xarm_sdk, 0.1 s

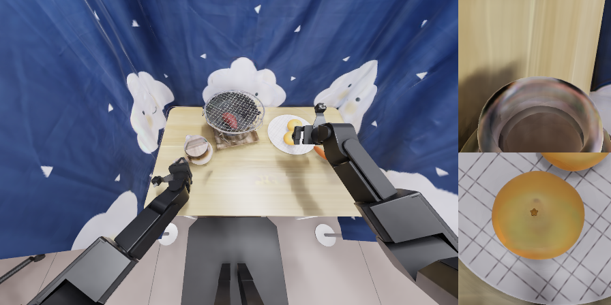R 549 -289 153, 53 -1 -85, -2 -100 0, 95. L 482 218 69, 88 15 -45, 44 9 89, 31. Base. Camera 219 23 638, 48 -1 -88, -2 -100 0
right.set_servo_cartesian([549.4, -289.0, 152.5, -179.7, -31.7, -1.6])
right.set_gripper_position(808)
left.set_servo_cartesian([481.7, 217.7, 69.1, 116.6, 0.5, 100.2])
left.set_gripper_position(267)
base.move(0.0, 0.0, 0.0)

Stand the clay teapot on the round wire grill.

right.set_gripper_position(817)
left.set_servo_cartesian([483.9, 220.5, 74.7, 116.0, 0.8, 100.2])
left.set_gripper_position(0)
